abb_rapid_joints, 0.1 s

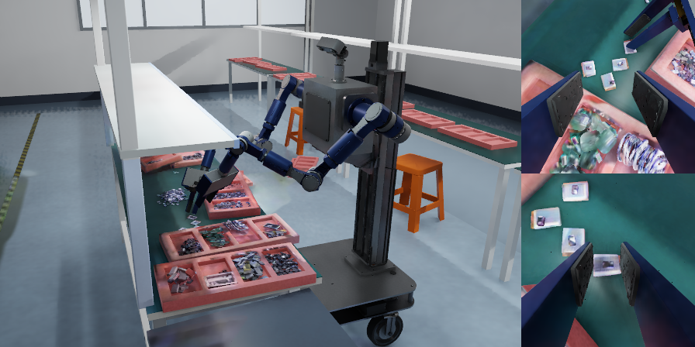R joints -62 94 83 -72 18 72 -33, 600 -115 36, 43 36 -83, 64 -77 0, 26. L joints -126 -109 121 -75 -17 81 18, 576 26 131, 31 -49 -82, -84 -54 0, 50. Camera 940 1678 857, -32 -88 -34, -94 34 0
T_ROB_R: MoveAbsJ [-61.6,94.5,83.3,-72.3,17.5,71.9,-32.9], vmax, fine, tool0;
T_ROB_R: g_MoveTo 25.8;
T_ROB_L: MoveAbsJ [-126.1,-108.8,121.3,-75.0,-16.6,81.3,18.0], vmax, fine, tool0;
T_ROB_L: g_MoveTo 49.6;

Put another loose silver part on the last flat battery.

T_ROB_R: MoveAbsJ [-61.0,94.5,83.2,-74.5,17.1,74.3,-31.9], vmax, fine, tool0;
T_ROB_R: g_MoveTo 25.9;
T_ROB_L: g_MoveTo 50.2;
